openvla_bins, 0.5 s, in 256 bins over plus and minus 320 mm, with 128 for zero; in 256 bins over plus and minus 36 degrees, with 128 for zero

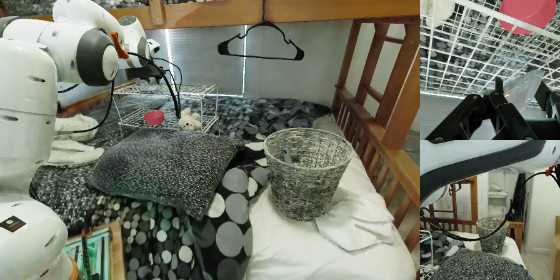R -289 -300 1058, 3 40 92, -100 5 1, 42. Camera 623, -5 -87 -49

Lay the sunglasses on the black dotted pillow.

136 134 110 127 116 122 7
